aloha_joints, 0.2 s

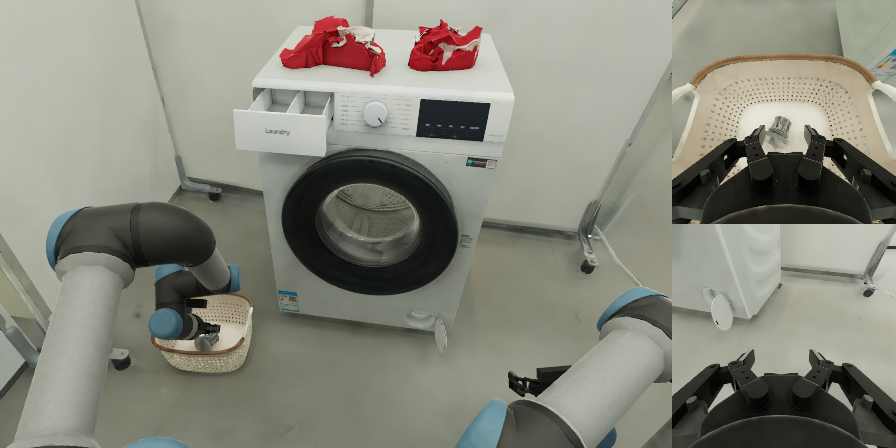R joints -226 6 97 -229 -45 -45, 580 -407 148, 79 20 -57, 24 -97 0, 85. L joints -161 -10 70 -4 98 -169, 597 561 130, 56 5 -83, 9 -100 0, 60. Camera -126 26 1218, 76 12 -64, 15 -99 0
[-2.813, -0.168, 1.219, -0.064, 1.709, -2.944, 0.70, -3.939, 0.106, 1.694, -3.995, -0.782, -0.780, 1.00]

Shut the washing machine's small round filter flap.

[-2.809, -0.177, 1.223, -0.065, 1.711, -2.942, 0.71, -3.939, 0.106, 1.694, -3.995, -0.782, -0.780, 1.00]
